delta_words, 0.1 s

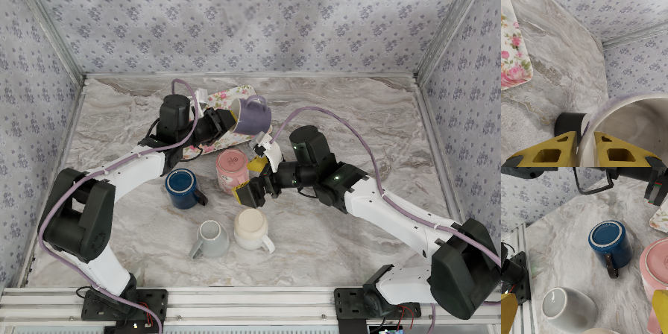R -16 743 396, -89 43 16, 34 39 85, 93. L -48 769 576, 75 35 56, 48 -88 -9, 9. Camera 958, 0 87 50, 100 0 0

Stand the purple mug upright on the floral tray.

R left 6 down 41 near 26 tipaway 5 ccw 9 tipright 16 L left 9 down 24 away 40 ccw 4 tipleft 17 close 9
